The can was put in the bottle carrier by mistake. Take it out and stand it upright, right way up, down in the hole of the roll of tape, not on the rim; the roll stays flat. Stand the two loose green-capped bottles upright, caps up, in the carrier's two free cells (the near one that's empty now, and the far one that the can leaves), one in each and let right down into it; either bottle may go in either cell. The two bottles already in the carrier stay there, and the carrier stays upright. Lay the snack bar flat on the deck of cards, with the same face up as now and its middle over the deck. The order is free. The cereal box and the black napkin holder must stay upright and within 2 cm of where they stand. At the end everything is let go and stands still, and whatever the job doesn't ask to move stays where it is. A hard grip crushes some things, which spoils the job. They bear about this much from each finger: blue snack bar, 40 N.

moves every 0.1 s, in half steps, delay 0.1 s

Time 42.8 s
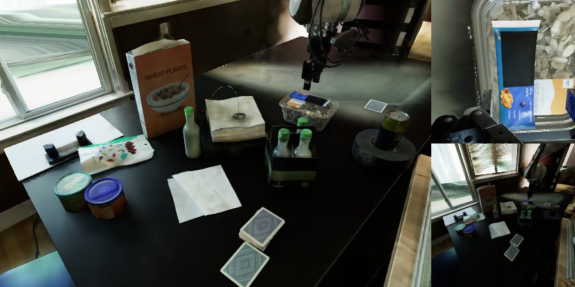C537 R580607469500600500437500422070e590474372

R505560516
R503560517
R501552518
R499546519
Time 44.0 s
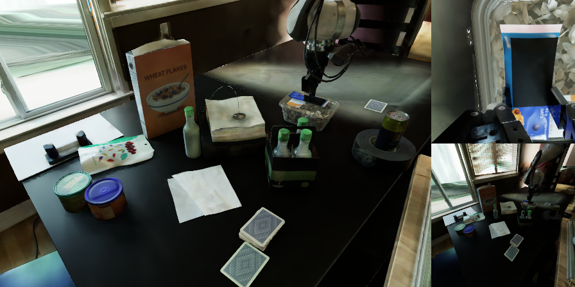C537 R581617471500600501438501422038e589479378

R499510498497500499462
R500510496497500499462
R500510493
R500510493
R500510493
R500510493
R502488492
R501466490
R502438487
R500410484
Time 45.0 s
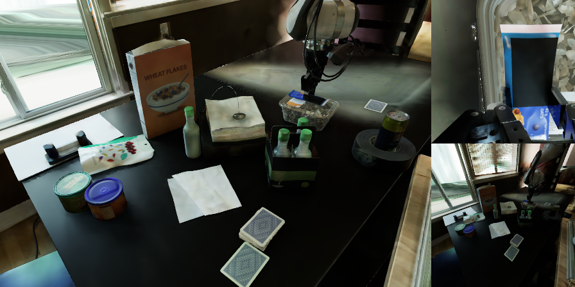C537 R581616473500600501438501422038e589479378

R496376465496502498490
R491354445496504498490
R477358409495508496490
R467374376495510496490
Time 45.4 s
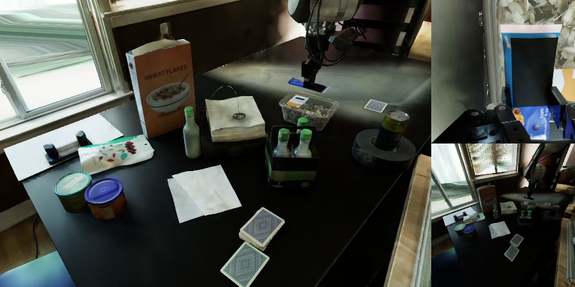C537 R579603473498600502438501421038e591474373

R477416384495508496490
R480446378495508496490
R485466379495508496490
R487474378495510496490
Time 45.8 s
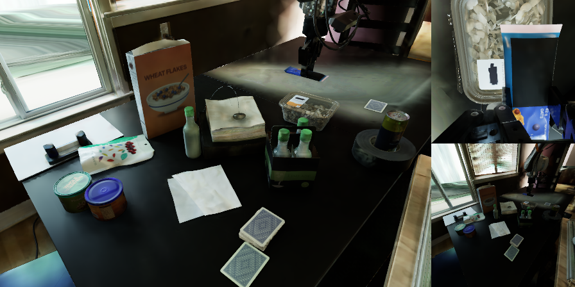C537 R572590462498600501437500422038e594464361

R479478376498510497490
R476480375499510498490
R474484376501510497490
R474486379502510499490
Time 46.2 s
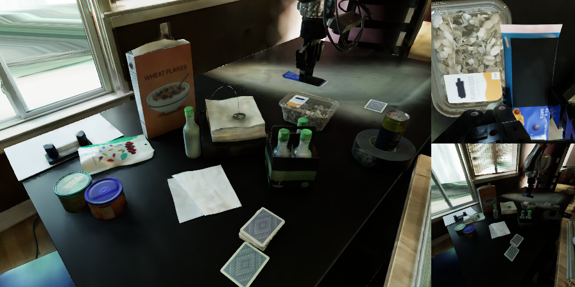C537 R567589449499600499435499424038e597459354

R474488379503510498490
R472488380502510499490
R471488378502508499490
R469488379503508501490
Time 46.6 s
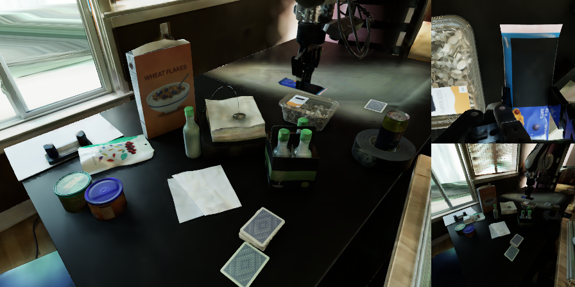C537 R562589435500600498433499426038e600456347

R469488384503508501490
R471488383503510501490
R471488383503510501490
R471488383504510500490
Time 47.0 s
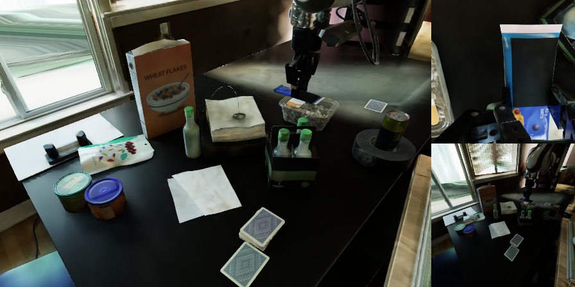C537 R555589421501600498431499428038e604453341

R471490383504508500490
R471490383505508501490
R473492386504508502490
R473492386504510502490
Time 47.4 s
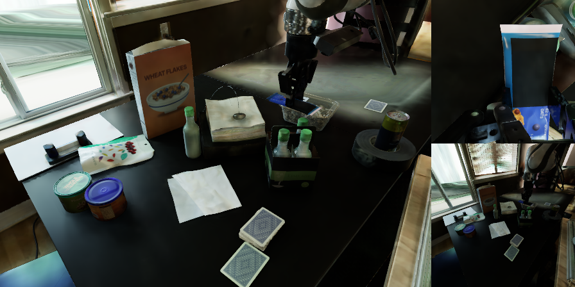C537 R549588408501600498429499430038e608452336

R474492388503510501490
R475492390504510500490
R475492390504508500490
R475492390504508500490
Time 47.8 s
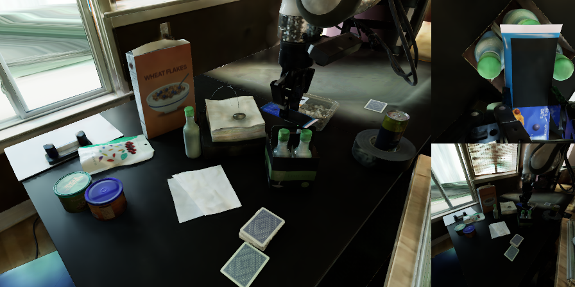C537 R542588394500600498427499432038e611451331

R476494391503508501490
R477498393503508501490
R477502393504510502490
R478504395504510502490
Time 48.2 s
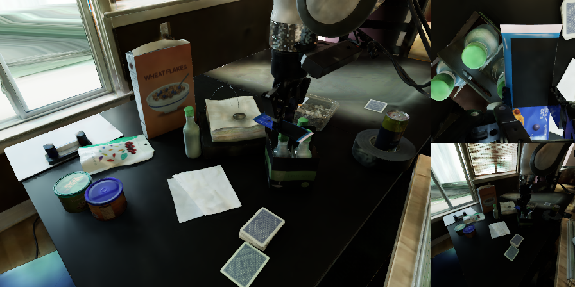C537 R536588380501600499426500433038e612450328

R478512395504510502490
R478520395501510502490
R478526399501510502490
R480542405501510502490
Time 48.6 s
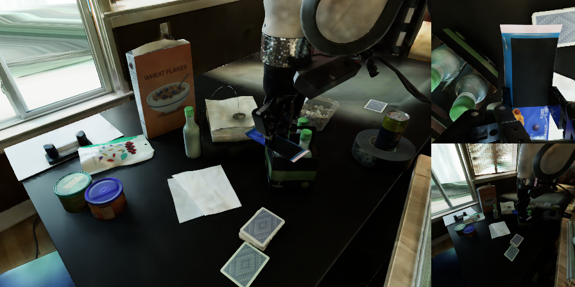C537 R530590367501600500424500435038e611450326

R482556413500510500490
R485566418500510500490
R489580430499510498490
R493590440500510500490
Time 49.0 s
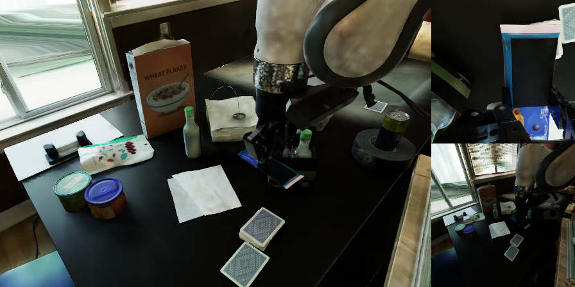C537 R526597356500600500423500436038e605451326

R496594449499510498490
R501600462499510498490
R505600472501508497490
R504592479502508499490
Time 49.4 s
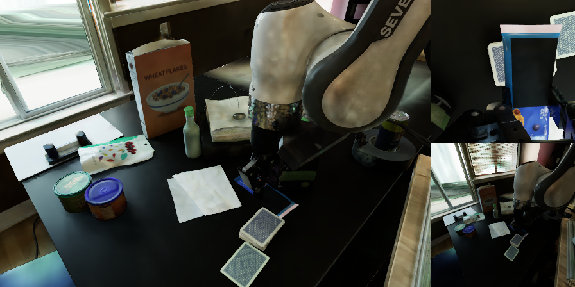C537 R524610350499600499421499438038e592454330

R503570485502506499490
R501560490
R501548495
R502542496
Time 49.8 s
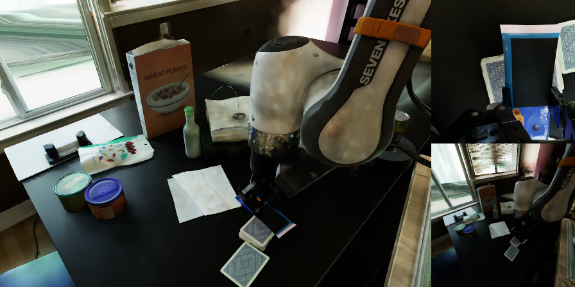C537 R524621348499600498420499440038e580460334

R505536497
R505530497
R507524496
R507516496
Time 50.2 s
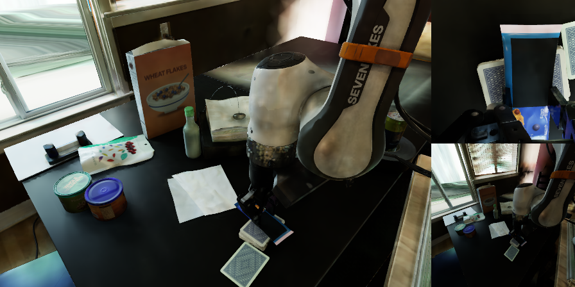C537 R524627348499600498420498440038e575463336

R507514496
R507514496
R507514496
R507512496
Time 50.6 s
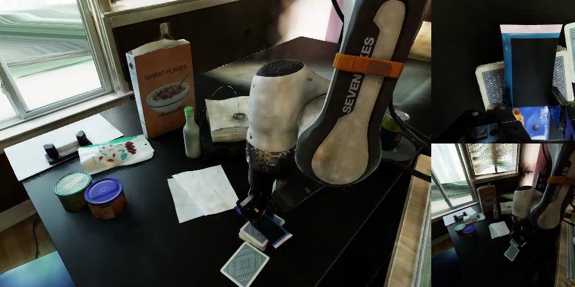C537 R524629348499600498420498440038e572465336

R507508496
R509504495
R510504494
R510502494
R510502494
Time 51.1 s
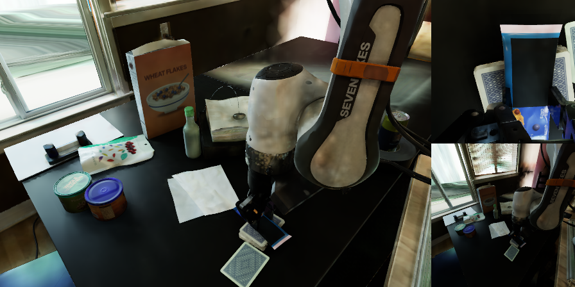C537 R523630348499600499420498440038e571466336

R510502494
R510502494
R511502496
R511502496
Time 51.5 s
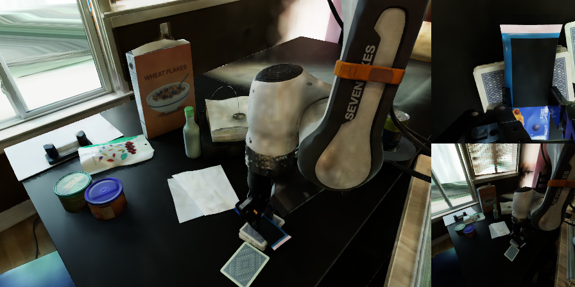C537 R523630348499600500420499440038e571466335

R511502496
R511502496
R511502496
R510502497
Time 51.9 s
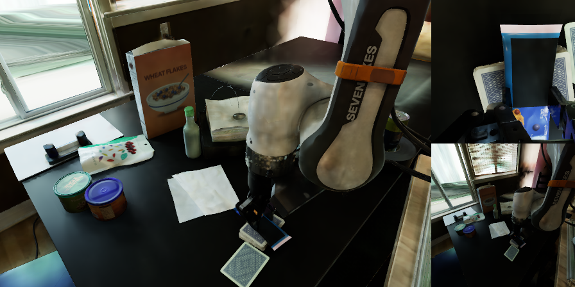C537 R523630348499600500420499441038e571466335

R510502497
R510502497
R510502497499500498523
R510502497499500498523
R510502497499500498523
R506500499499500498515
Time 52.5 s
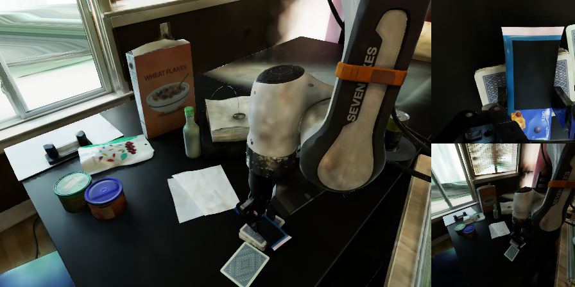C537 R524631347500600500420500441050e570466335

R498494501500500500505
R495490503
R495490503
R495490503
R495490503
R497492502
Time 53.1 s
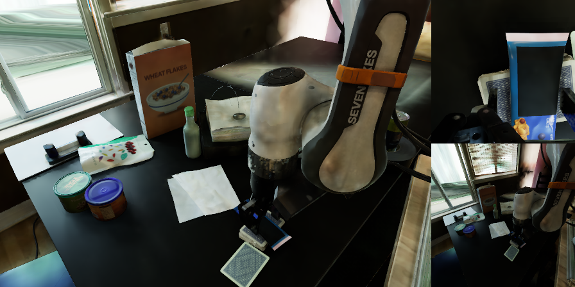C537 R525631347500600500420500441060e570466335

R498494501
hold
hold
R504478500
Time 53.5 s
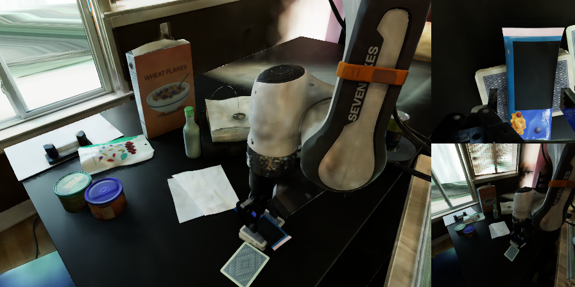C537 R524630347499600500420500441060e571465335

R504456500
R504410500
R506374499
R505344501500504500500
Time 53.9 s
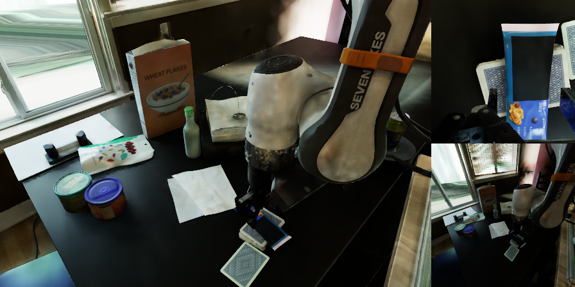C537 R523625348501600500420501441060e576462334

R506330503498506501500
R502330515498508501500
R494336526498508501500
R486362540498508501500
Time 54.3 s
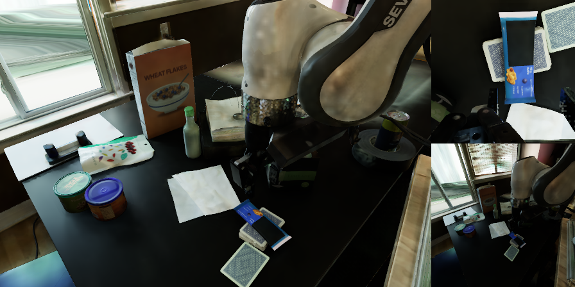C537 R522602350501600501417501444060e597453328

R475386549497506502500
R462416559497506502500
R455438566496506500500
R451454568495504499500
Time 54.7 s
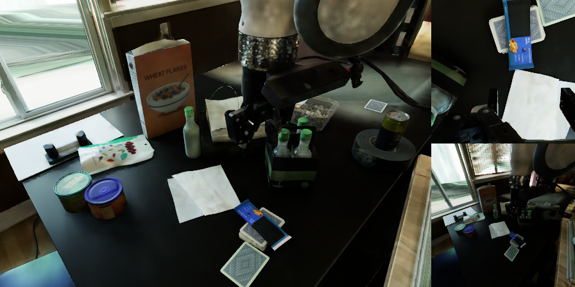C537 R519584357499600502415501448060e610450324

R446468575495504499500
R441480581495502499500
R436490581494502497500
R434502585494502497500
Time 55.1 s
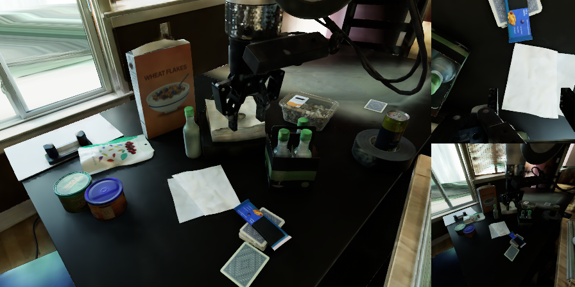C537 R514576367499600502412500452060e609450326

R430510587494502497500
R429514585494502497500
R427518586494502497500
R426518587494502497500
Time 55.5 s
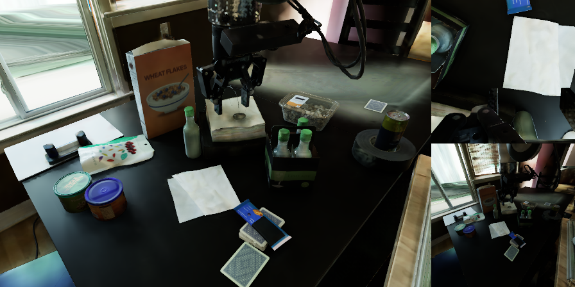C537 R507575379499600503411500455060e601452330

R426518584494502497500
R426520587495502499500
R426522587495502499500
R427524586493502500500
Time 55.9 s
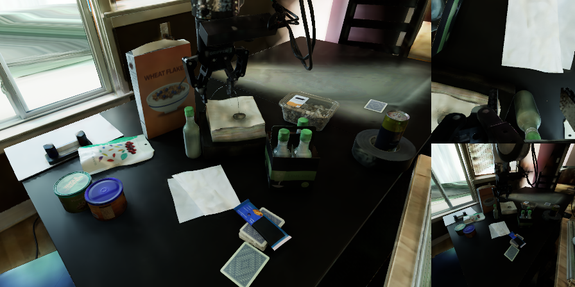C537 R499574391500600503409501458060e592455336

R428528588492502498495
R427532589492502498495
R426534587495500499500
R429546581495500499500
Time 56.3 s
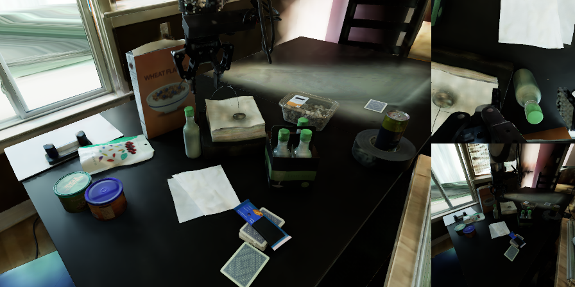C537 R492575403500600503408501462055e584460341

R436552569493498500500
R444556558493498500500
R450554550493498500500
R457548541493498500500
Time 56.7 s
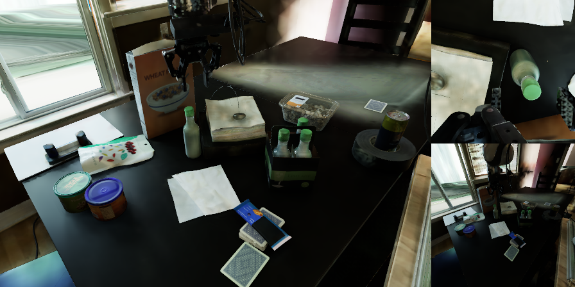C537 R486578413500600503407501464055e576466347

R465540527493496500500
R472540519494496501500
R477540511494494501500
R481542507494494501500
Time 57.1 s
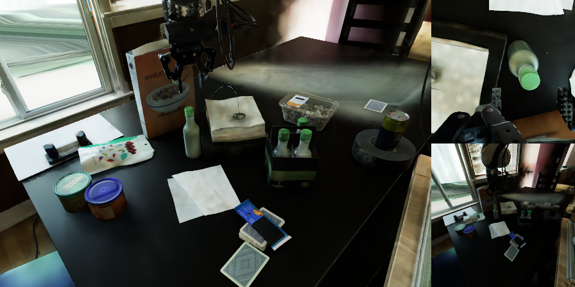C537 R483581417501600502406501465055e572470350

R483544507494494501500
R483546507494496501500
R482546508497496502500
R482542508497496502500
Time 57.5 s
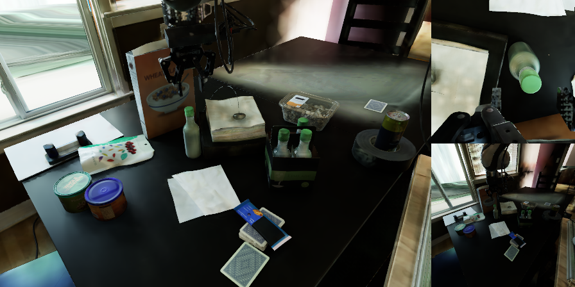C537 R483584417502600501407502465055e571471350

R482536508498496504500
R480530509498496504500
R480528509498496504500
R480526509498496504500
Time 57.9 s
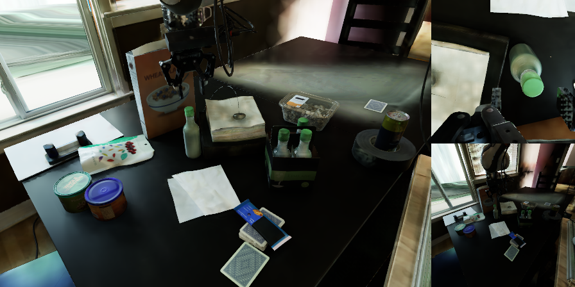C537 R483585417502600501407502465055e570472351

R480528509498496504500
R482526508498496504500
R488520507
R491510505
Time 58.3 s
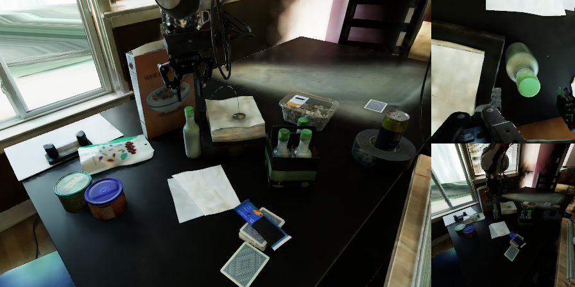C537 R481588417501600500407501463055e569473352

R497500502
R499494498
R501492497
R504494495
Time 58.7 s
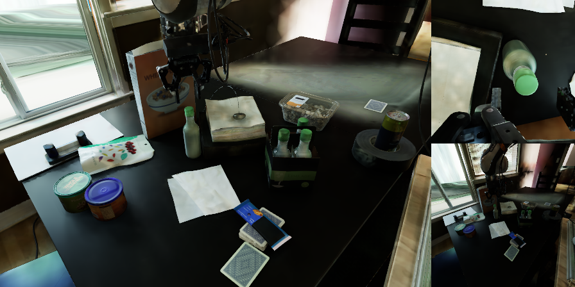C537 R480589418500600500407500463055e567475353

R506496494
R506498494
R506498494
R506498494
R506498494
R506498494
R506498494
R506498494
R506498494
R504500495
